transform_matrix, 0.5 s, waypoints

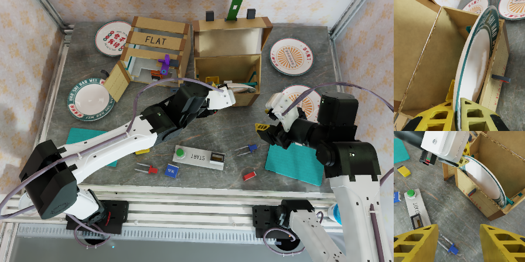R 245 -194 250, 50 63 -60, 81 -58 7, 43. L 361 -62 199, 72 -49 -49, -68 -39 -61, 5. Camera 10 -29 844, 32 2 -95, 3 -100 -1
right matrix: 0.299 0.815 0.497 0.245 0.524 -0.575 0.628 -0.194 0.798 0.073 -0.598 0.250; gripper: 0.043
left matrix: -0.109 -0.684 0.721 0.361 -0.779 -0.392 -0.489 -0.062 0.618 -0.615 -0.490 0.199; gripper: 0.005

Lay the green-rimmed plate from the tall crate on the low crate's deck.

right matrix: 0.350 0.763 0.544 0.250 0.501 -0.643 0.579 -0.206 0.791 0.069 -0.607 0.256; gripper: 0.042
left matrix: -0.172 -0.623 0.763 0.354 -0.758 -0.411 -0.506 -0.063 0.629 -0.666 -0.402 0.234; gripper: 0.000
